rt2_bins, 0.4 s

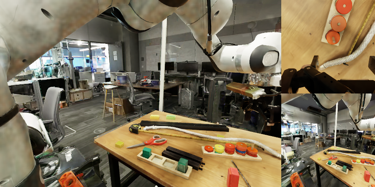R 748 -191 137, 5 1 -100, 60 80 4, 82. Camera 65 -299 395, 62 76 -21, 77 -64 -3

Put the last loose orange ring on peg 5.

0 128 128 127 128 128 129 0
